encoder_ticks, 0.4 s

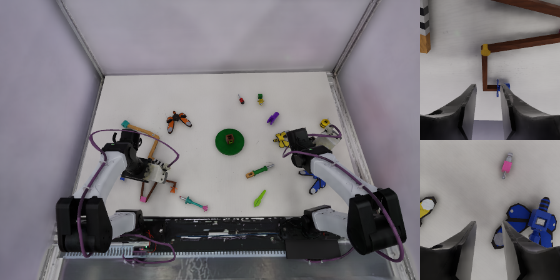R joints 14 70 35 -32 42 59, 247 -337 70, 44 -58 -69, -80 -60 0, 33. L joints -2 70 41 -54 2 102, 209 328 63, 10 -4 -99, -97 23 -11, 28. Camera -150 17 968, 48 2 -88, -1 -100 -3
2204,2843,2445,1678,2528,2716,33,2027,2846,2513,1432,2070,3204,28

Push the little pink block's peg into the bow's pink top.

2120,2942,2503,1653,2545,2820,34,2025,2865,2517,1444,2056,3216,28
